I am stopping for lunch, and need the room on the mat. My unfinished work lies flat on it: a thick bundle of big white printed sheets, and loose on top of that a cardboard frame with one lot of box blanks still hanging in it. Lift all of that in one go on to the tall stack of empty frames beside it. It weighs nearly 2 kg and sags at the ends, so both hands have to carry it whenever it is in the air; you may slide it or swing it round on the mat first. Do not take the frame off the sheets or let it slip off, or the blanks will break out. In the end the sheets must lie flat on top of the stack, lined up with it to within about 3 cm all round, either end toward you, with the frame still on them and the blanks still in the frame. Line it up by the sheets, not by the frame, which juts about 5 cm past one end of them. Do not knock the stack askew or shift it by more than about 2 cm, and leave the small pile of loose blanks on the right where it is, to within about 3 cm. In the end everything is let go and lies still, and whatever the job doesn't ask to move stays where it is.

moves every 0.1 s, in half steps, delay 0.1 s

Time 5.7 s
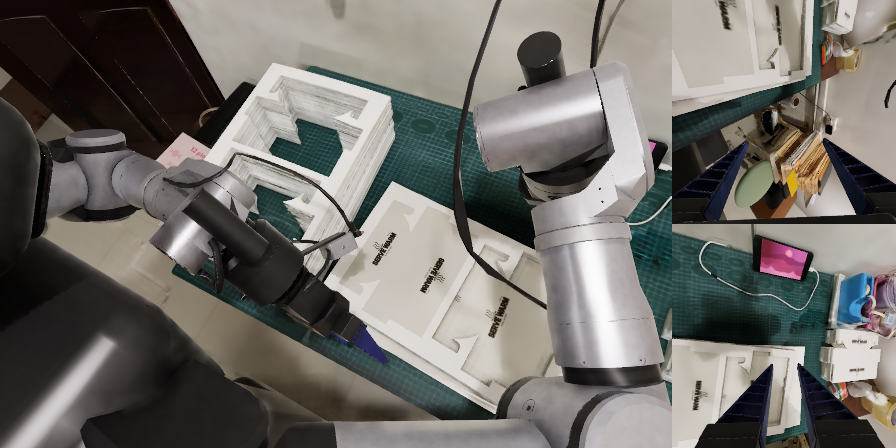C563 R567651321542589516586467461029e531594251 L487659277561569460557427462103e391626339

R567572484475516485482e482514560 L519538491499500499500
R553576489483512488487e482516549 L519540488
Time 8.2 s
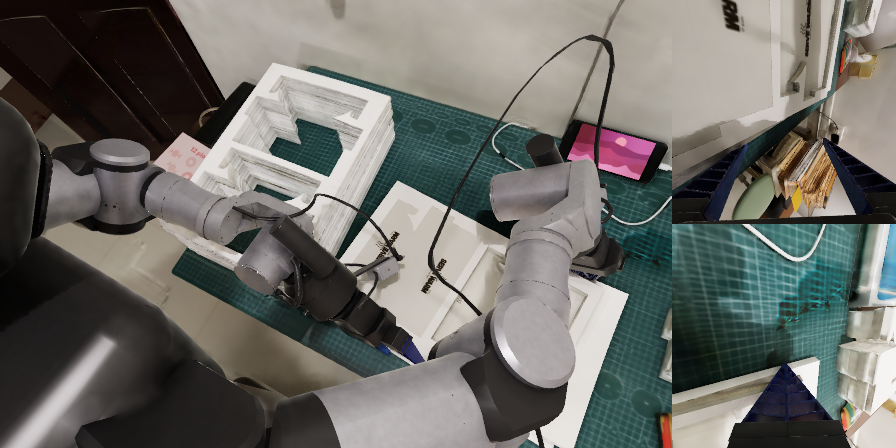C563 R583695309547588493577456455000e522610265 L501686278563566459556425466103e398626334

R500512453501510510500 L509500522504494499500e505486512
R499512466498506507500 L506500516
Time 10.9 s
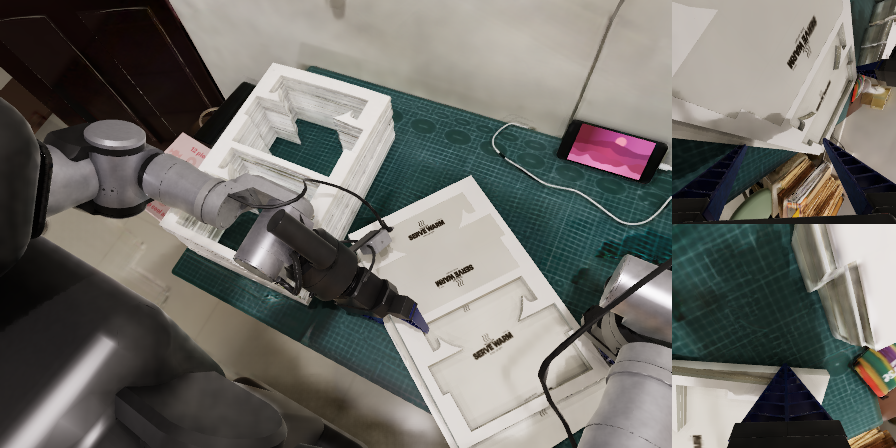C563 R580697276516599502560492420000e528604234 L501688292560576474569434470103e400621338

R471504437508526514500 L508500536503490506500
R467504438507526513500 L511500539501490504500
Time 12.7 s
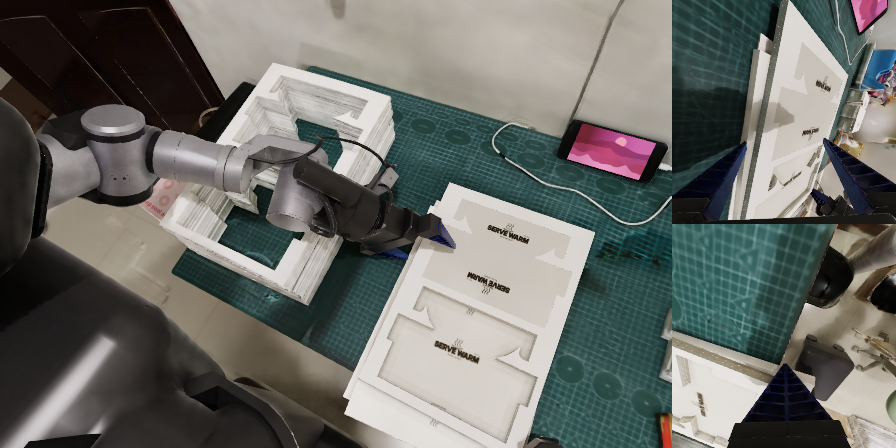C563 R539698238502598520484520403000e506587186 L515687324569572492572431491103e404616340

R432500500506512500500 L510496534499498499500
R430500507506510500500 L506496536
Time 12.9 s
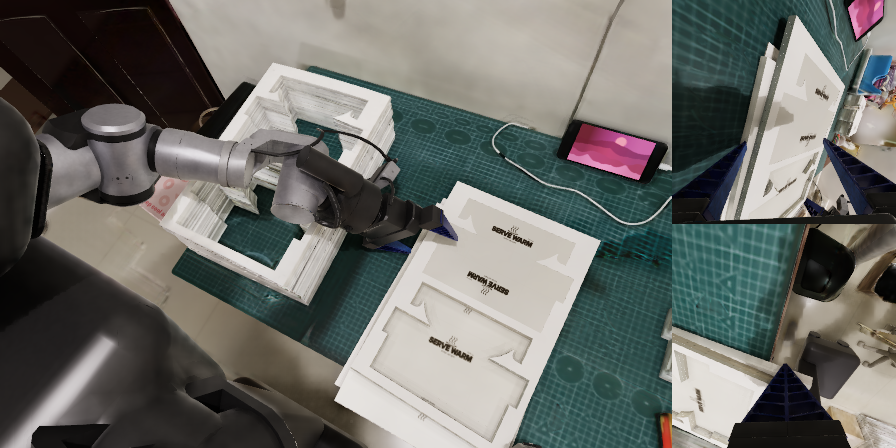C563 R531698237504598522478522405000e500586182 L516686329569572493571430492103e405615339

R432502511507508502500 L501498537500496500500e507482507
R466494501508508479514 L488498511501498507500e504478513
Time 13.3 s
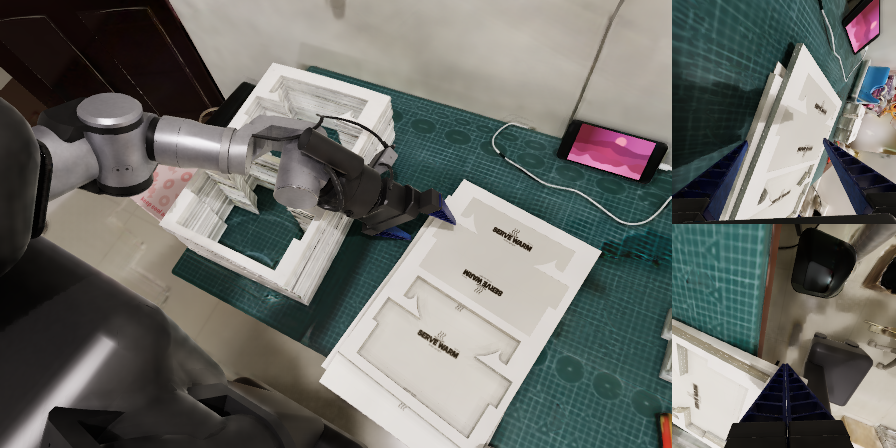C563 R524698236516596524475528407008e488587176 L515686333567574494573433493103e406612341

R517476492510514449515e331558488 L476494465501504513500
R507484493518504467521 L477496469501506513500
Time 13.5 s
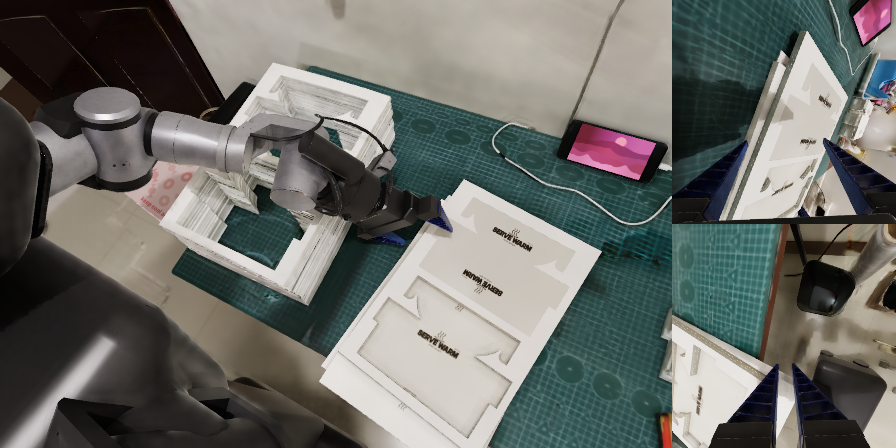C563 R527695234536590526477535409023e473591173 L513685330563577493577436492103e406610342

R502488496525494483515 L480496472501506510500
R499498490528482498520 L485498481501502507500
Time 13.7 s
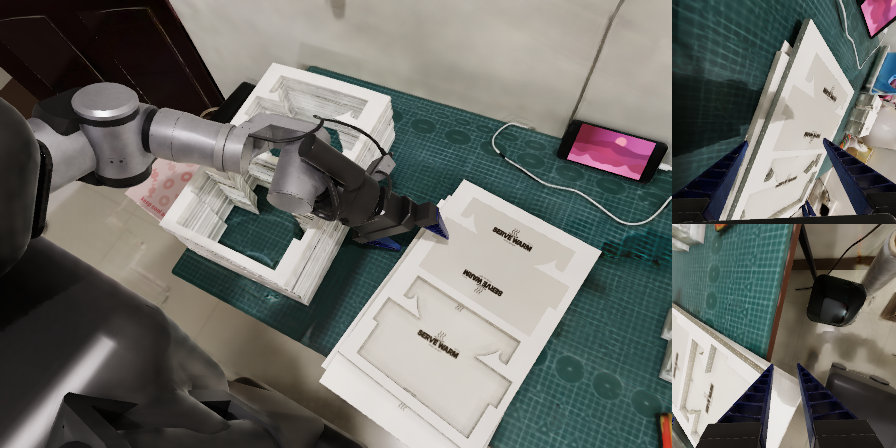C563 R527693234545582536483547414040e466589172 L510684327560580493579440489103e406608343

R498502491520484506514 L492500486
R496508484517482506507 L492500488498502504500
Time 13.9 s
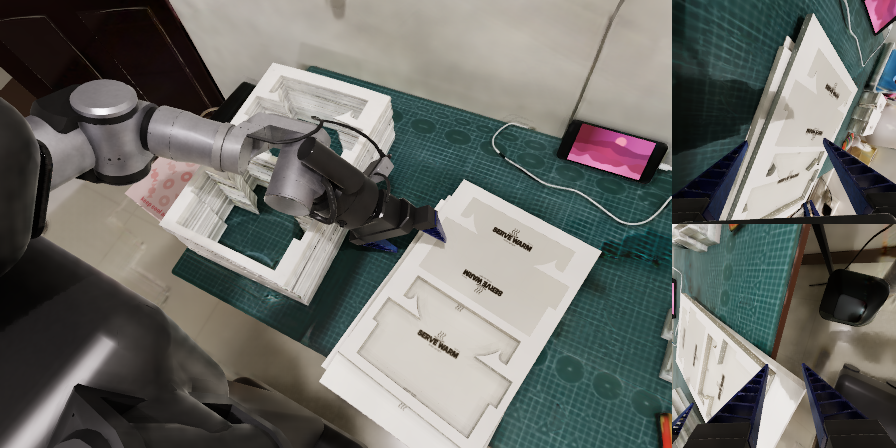C563 R527693234541579545487554417052e475582173 L510684326559581493580441489103e406608343

R495502494517486506500 L493502490
R495504483521480511514 L492500488500502506500
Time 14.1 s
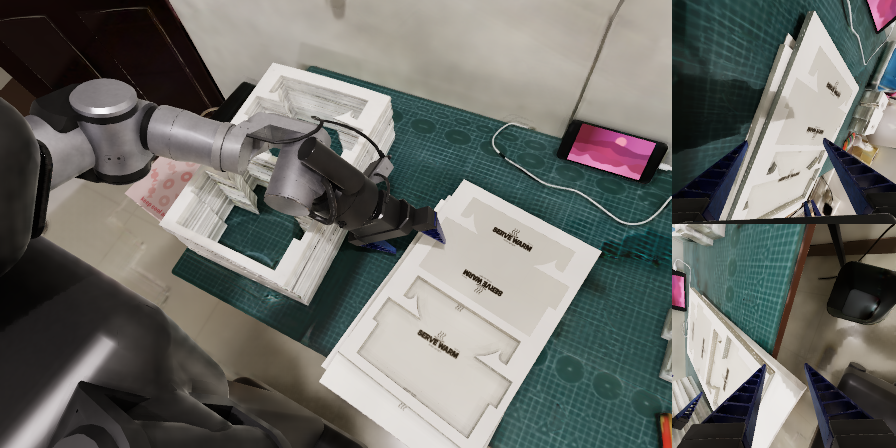C563 R527693234538576552490560420053e484578174 L509684325558581493580442489103e406608343

R493500493536470513514 L491500487500502506500e508484503
R493504487540464514520 L491498481500502506500
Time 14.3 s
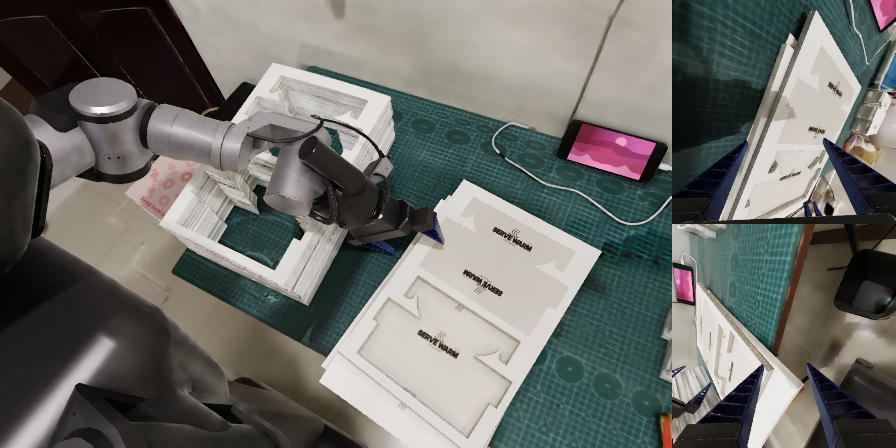C563 R526693234531571563493568427062e495577179 L508684325556582493581443489103e407607343

R495506486539464516514 L489500485500502506500
R499506490538466514520 L488500484500502506500
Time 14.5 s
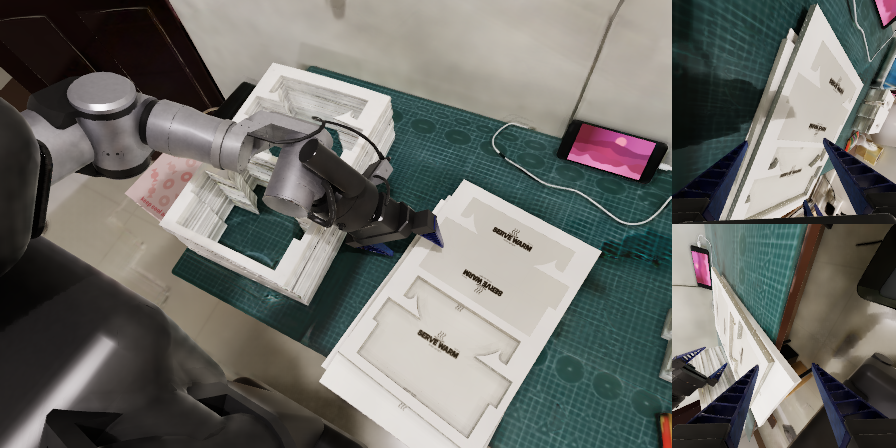C563 R524693233514559580498580441078e502587184 L508683324555583492582445488103e408605344

R502504493538468511514 L488502484500502506500
R504504496521482505507 L492502488
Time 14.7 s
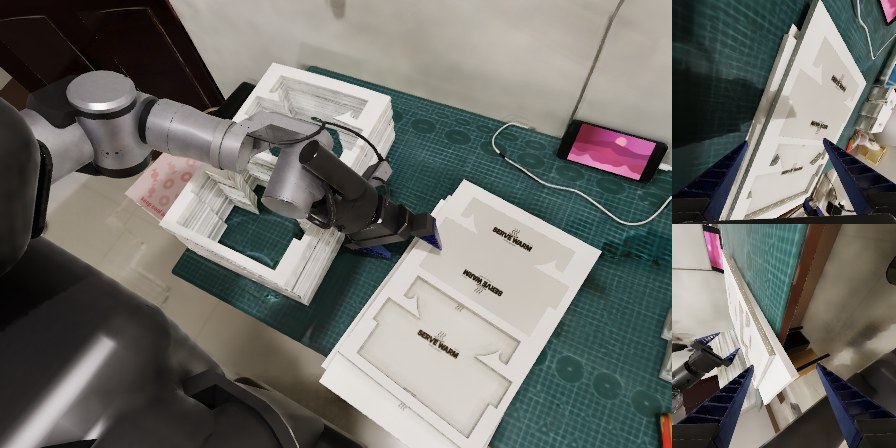C563 R524693232504551586499586449088e503596186 L507683323554584492583446488103e408605344

R507506499506494500500e501538518 L493502493
R503502500 L495502494
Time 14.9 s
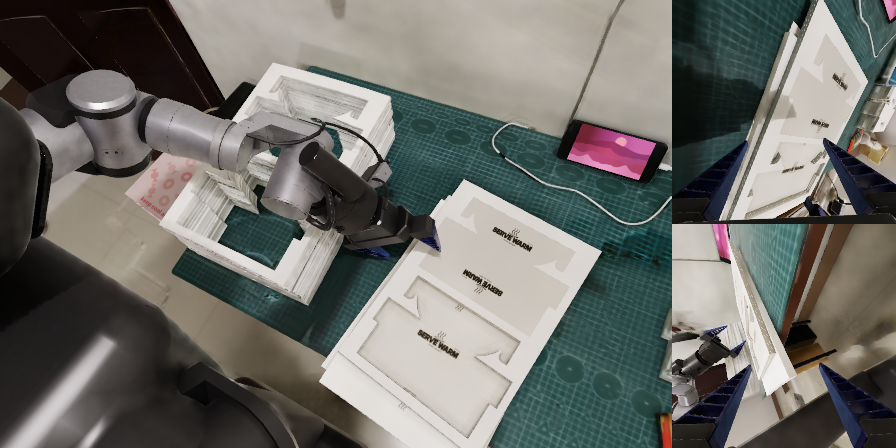C563 R524693232500546589500589454091e502604189 L506683322553584492583446487103e408604344

R500498503 L496502496
R501498504 L496502496
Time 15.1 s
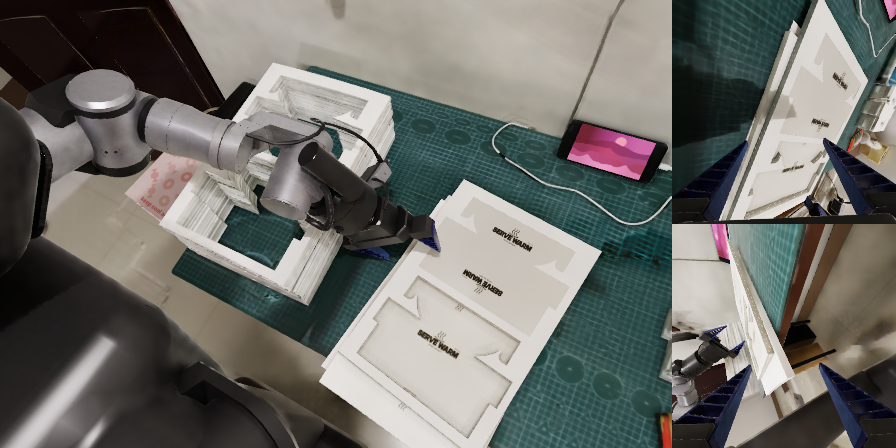C563 R524693231500546589500589454091e502605189 L506683322553584492583446487103e408604344

R501498504 L497502494
R501498504 L499502496
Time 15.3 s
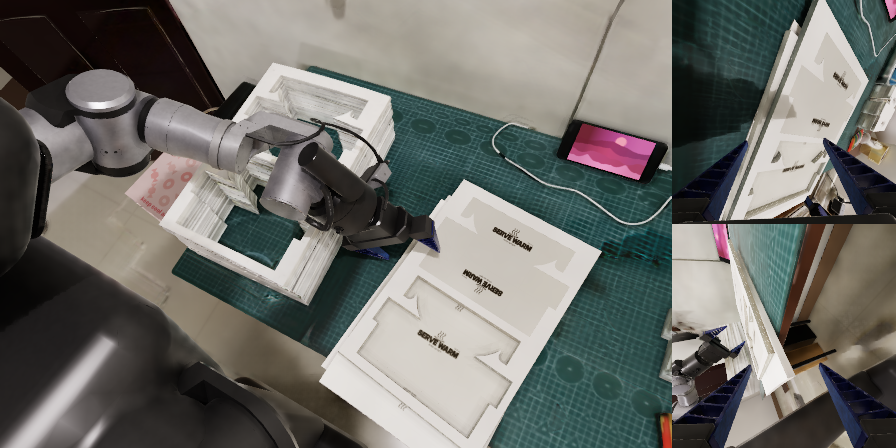C563 R524693232499546589500589454091e502605189 L506683322553584492583446487103e408604344

hold
hold
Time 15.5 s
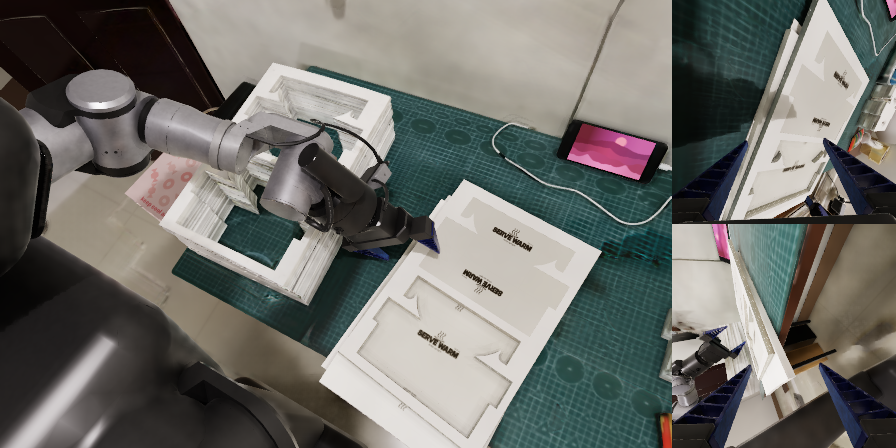C563 R524693232499546589500589454091e503605190 L506683321553585492584447487103e408604344

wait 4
R496500522506496500500
R490502545511492500500
R486502556514492501500
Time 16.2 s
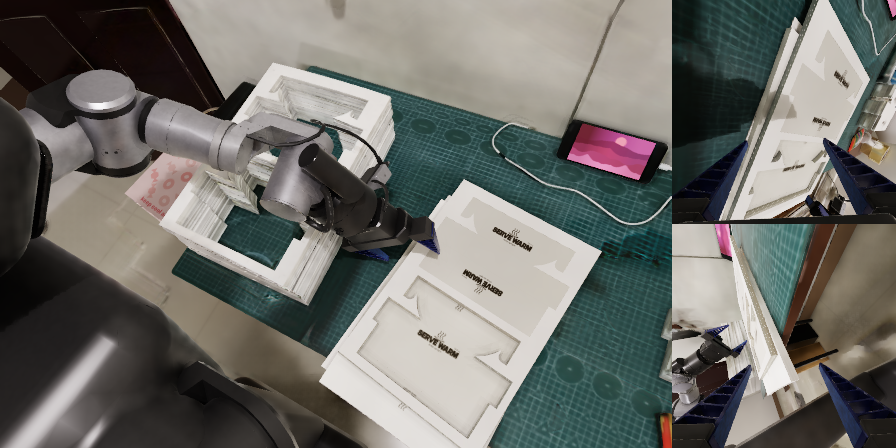C563 R524693237497542591502591458091e503607191 L506683321553585492584447487103e408604344

R488502555514494501500
R488502552514494501500
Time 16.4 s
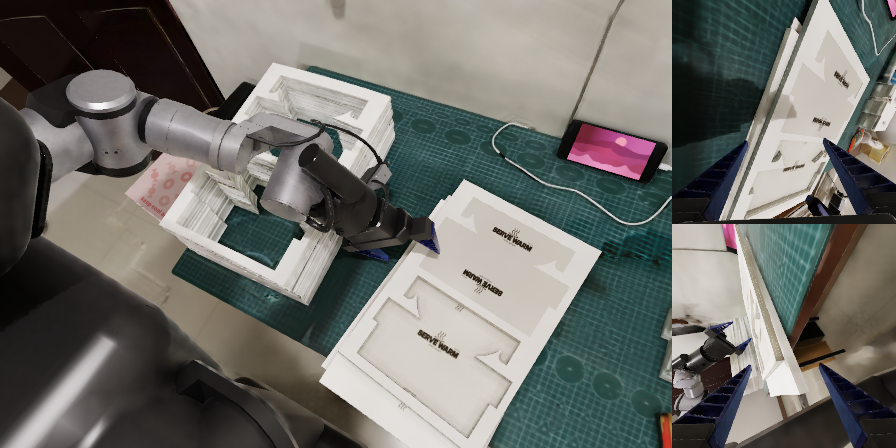C563 R523693241495538592502592462091e503609192 L506683321553585492584447487103e408604344

R487504550513492502500
R490504539508494500500
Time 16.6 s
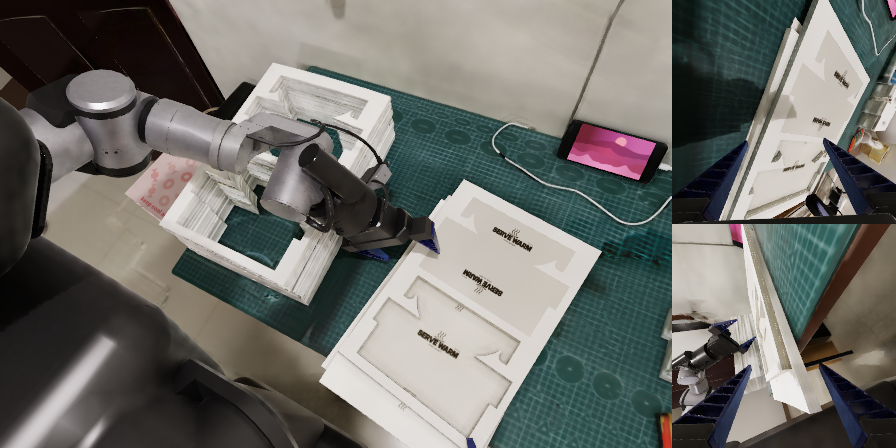C563 R521693248491532594503595468091e503613195 L506683321553585492584447487103e408604344

R495502530508496500500
R497502514
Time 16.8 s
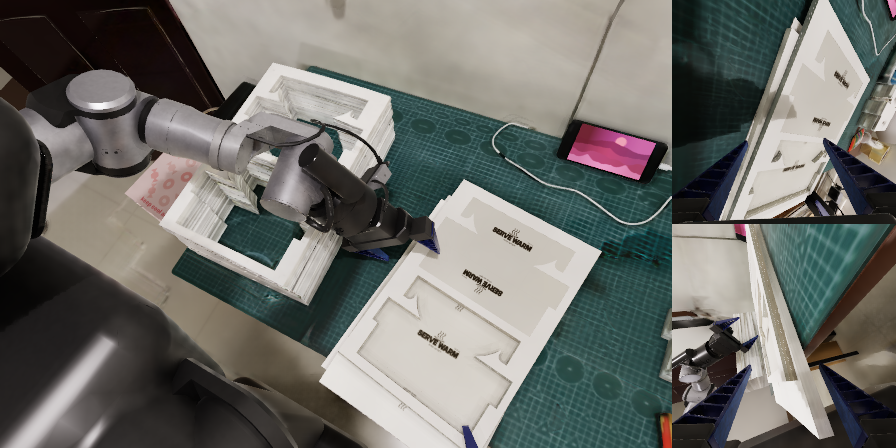C563 R520693251490529595503596471091e503615197 L506683321553585492584447487103e408604344

R501504504
hold
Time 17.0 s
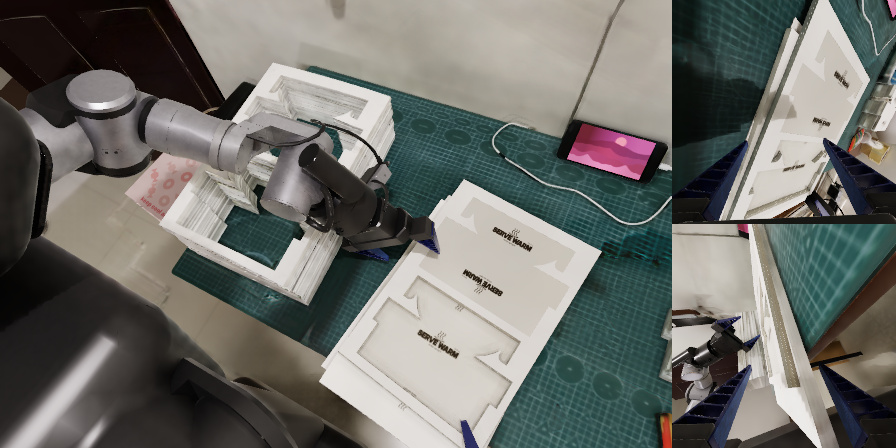C563 R520694252489529595504596472091e503616198 L506683321553585492584447487103e408604344

hold
hold
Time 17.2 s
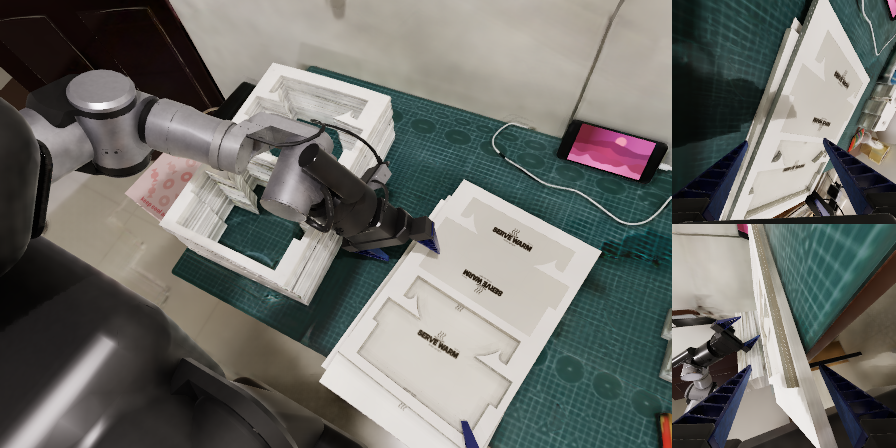C563 R520694252490529595504596472091e503616198 L506683321553585492584447487103e408604344

hold
R497494497500500503480 L501502504501502501500
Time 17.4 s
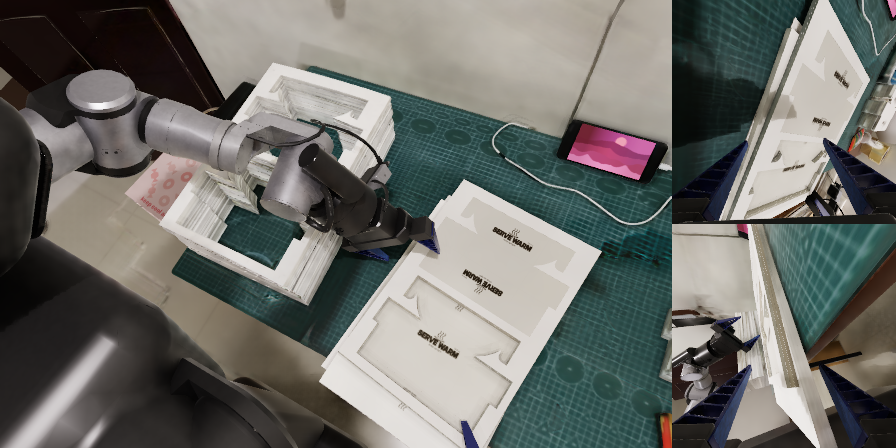C563 R520694252490529595503596471091e503616198 L506683321553585492584447487103e408604344

R499486496503500506480 L501502510501504504500
R500482494504502507468 L502500511501504504500
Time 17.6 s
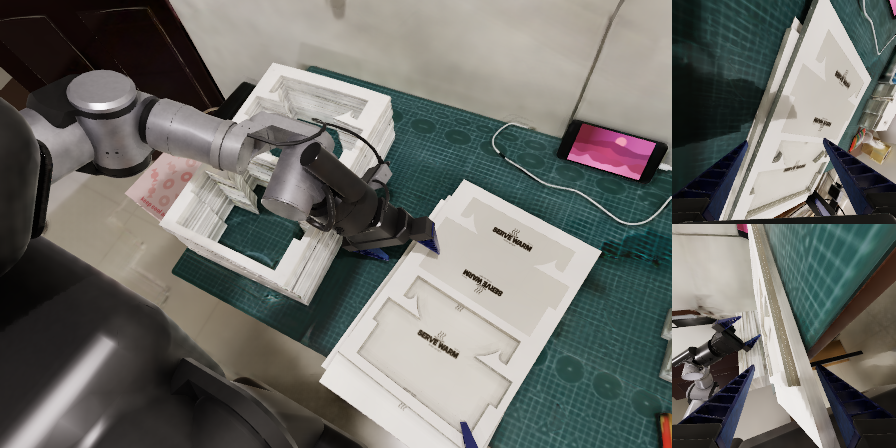C563 R520693251489528595502596472078e503616198 L506684322552585491584448486103e408604343

R502484496505502506478 L505498512501502504500
R502480496505500506467 L504500510501504504500
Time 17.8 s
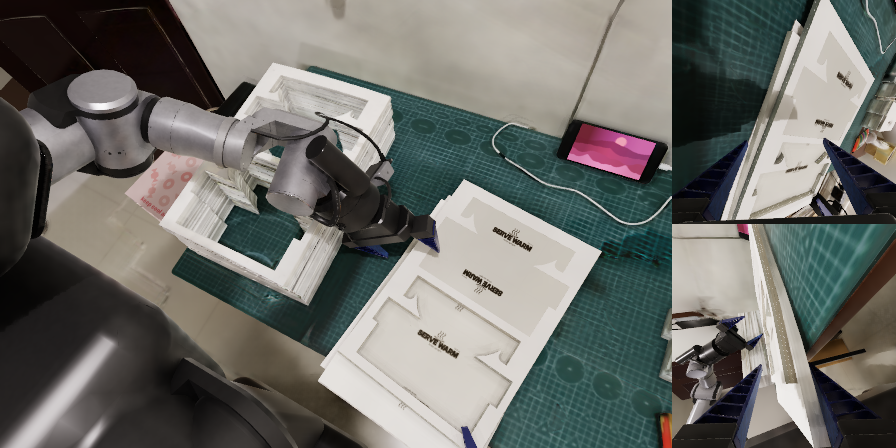C563 R520691251489527596499596473053e503616197 L506684323549587491585450484103e410604343

R503478497505500506477 L505500512
R506468500507502507470 L504500510
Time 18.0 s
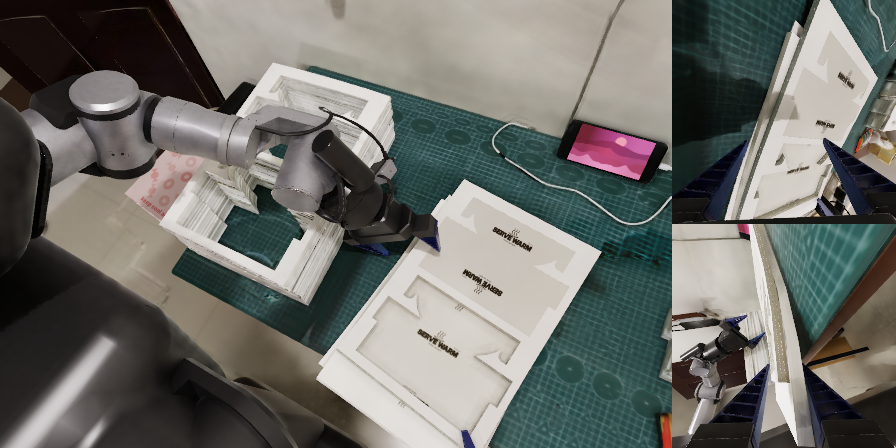C563 R520690250488526596497596473038e503616197 L506684324548587491585451483103e410603342

R507460502510502510480
R508444506508500512477
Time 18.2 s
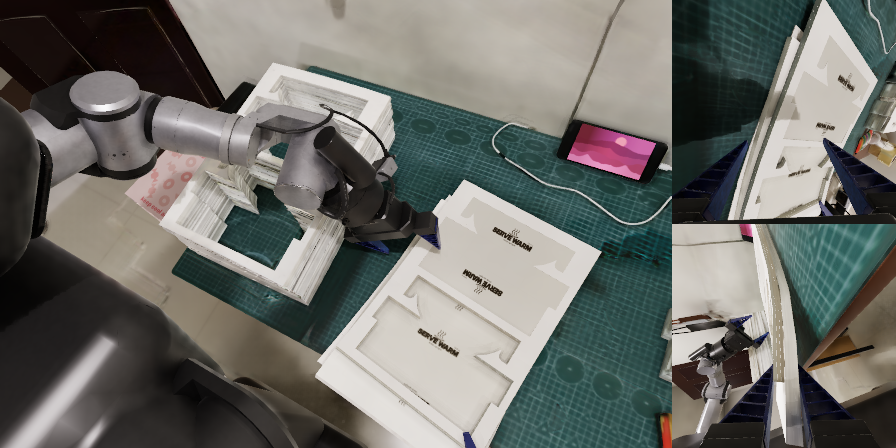C563 R520686250488524596493597475027e502614194 L506684325548587491585451483103e411603342

R511434509508500514479 Le506490500
R514428512499502514475 Le506488500
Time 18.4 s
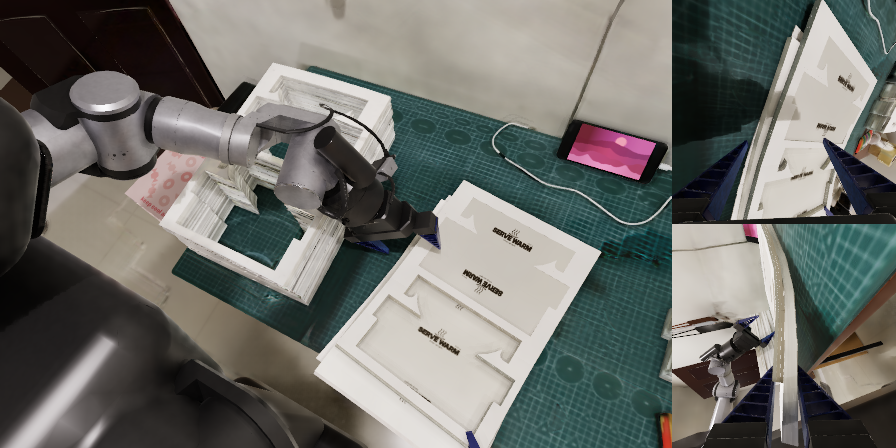C563 R521682251487522597489596476026e502611193 L507684324548587491585451483103e411603342

R512424516491502514475 L500498503
R511416520485500516475
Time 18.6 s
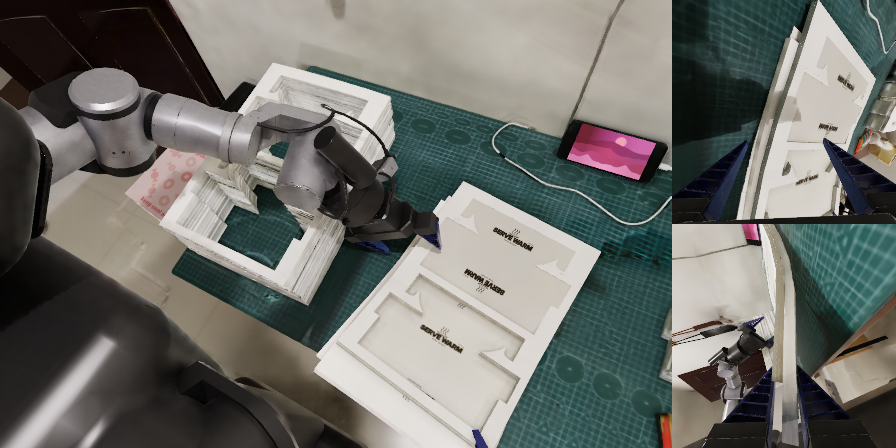C563 R523674252487526596482594472026e506599189 L507684325549587491585451483103e411602342

R510416523484498518490e530380494
R508418523484498518490e532384511
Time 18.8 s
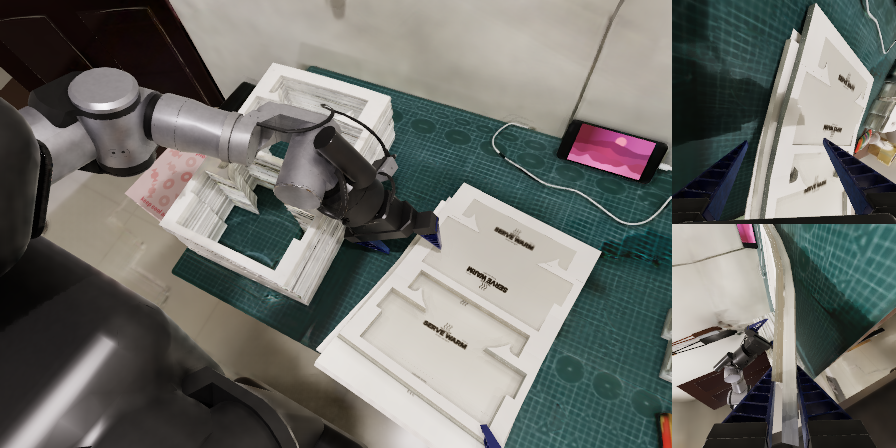C563 R524669253486531594478591466026e508590189 L507684325549587491585451483103e411602342

R508418523482498516490
R501450516491498511490
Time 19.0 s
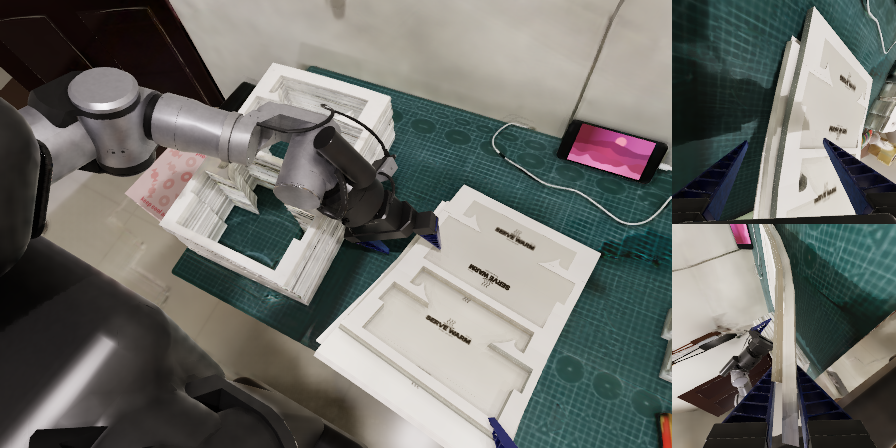C563 R526659255484539591471586458025e513576191 L507684324549587491585451483103e411602342

R494482508
R497492506
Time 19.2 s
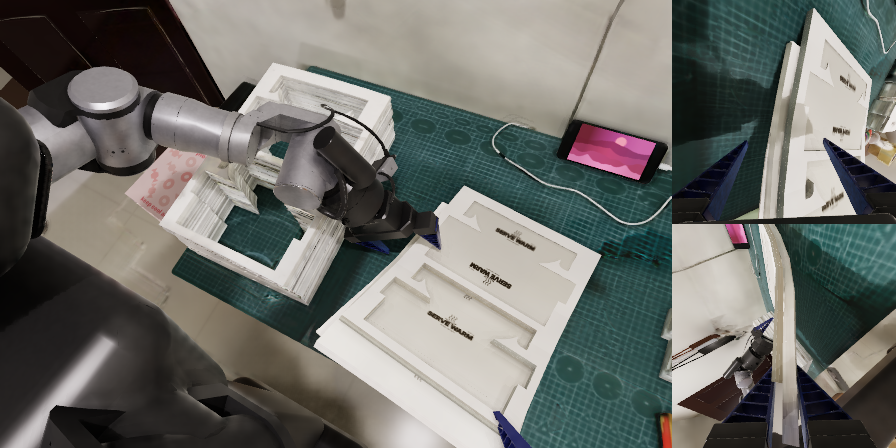C563 R526658255483540590471585456025e514572193 L507684324549587491585451483103e411602342

R497492506
R498490507
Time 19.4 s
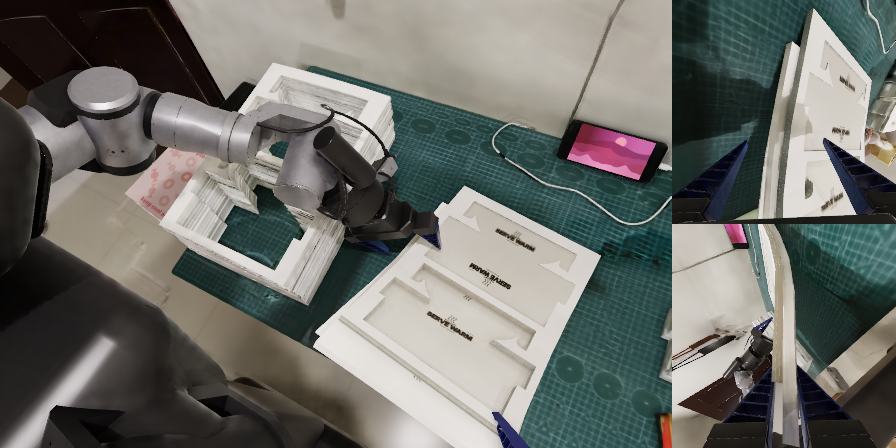C563 R526658255482540590470585457025e514572193 L507684324549587491585451483103e411602342

R498490507
R498492507
R500492506
R500494506
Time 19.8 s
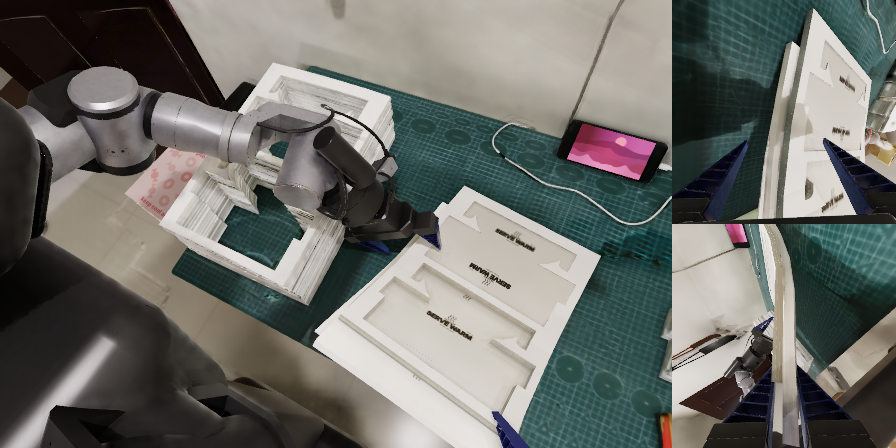C563 R526657256482539590470585457025e514572193 L507684324549587491585451483103e411602342

R500496503
hold
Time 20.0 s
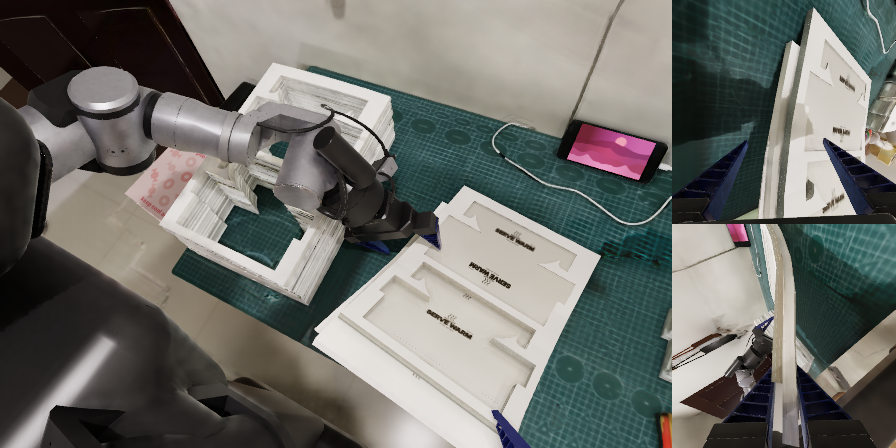C563 R526657256482539590470585457025e514572193 L507684324549587491585451483103e411602342

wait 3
L514502495498500491500
L529506490495500480500
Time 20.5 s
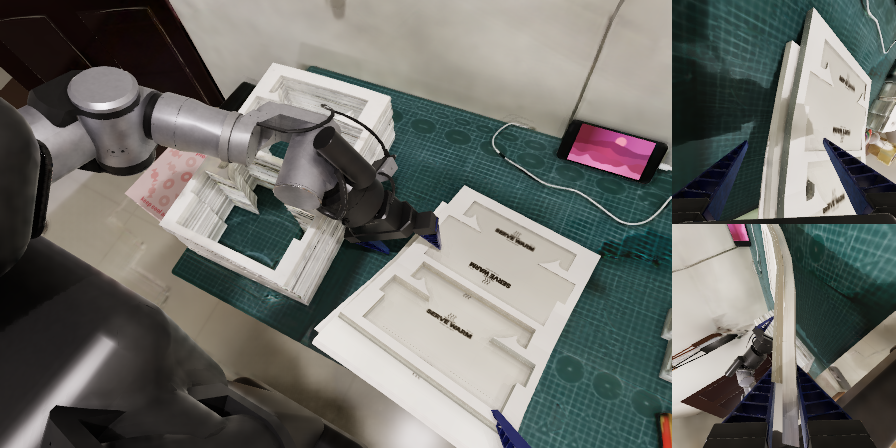C563 R526657256482539591470585458025e514572193 L508683324551585490584448483103e411603342

L534512487494500473500
L536512486493500471500
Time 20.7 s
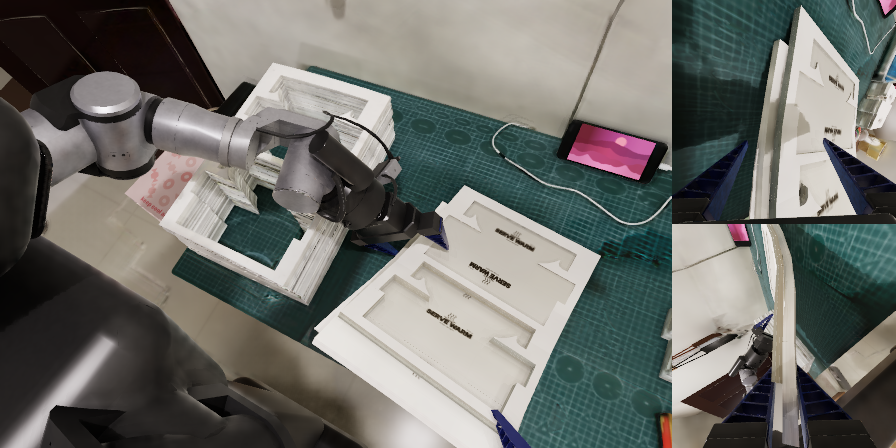C563 R526657256482539591470585458025e514572193 L511684323557581489580442484103e410605342

L533512486494500473500
L532512487495500474500
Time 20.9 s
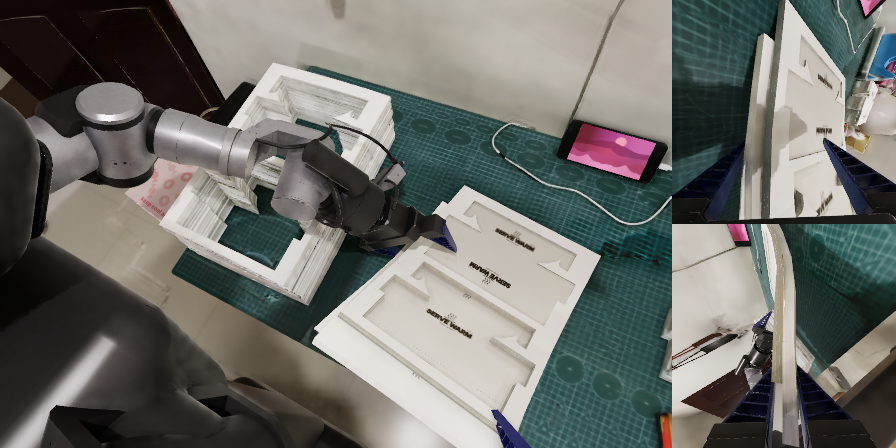C563 R526657256482538591470585458025e514572193 L516685321568572487571431486103e408610341

L522510491496500484500
L513508496498498491500
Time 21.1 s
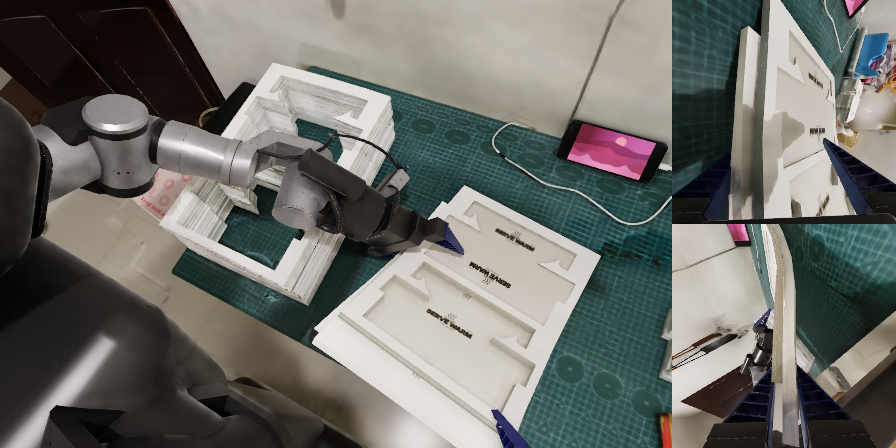C563 R526657256482538591470585458025e514572193 L518685320572568486567427486103e407612340

R500496500506504503490 L507482507486498491478
R501494501513506505490e477530475 L499464514476496492478
